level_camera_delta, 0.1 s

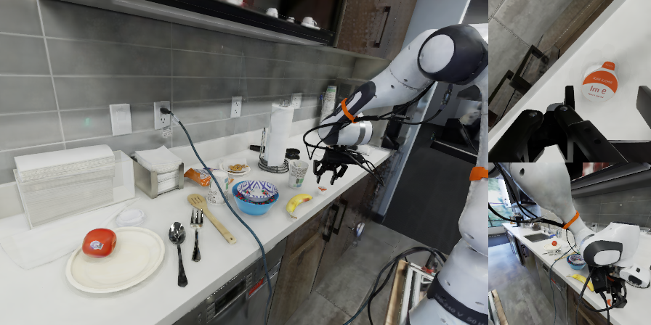R 404 472 955, 1 100 8, -100 1 1, 57. Camera 535, 5 40 91, 99 -11 0

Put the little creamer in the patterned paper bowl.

R502536507502500500499
